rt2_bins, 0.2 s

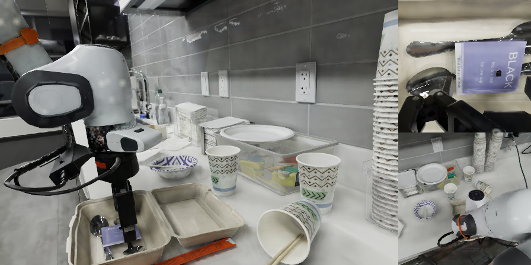R 337 -85 18, 1 0 -100, 33 95 0, 89. Camera 151 -544 307, 63 75 -21, 75 -66 -7

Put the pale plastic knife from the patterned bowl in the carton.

0 130 131 145 128 128 128 0
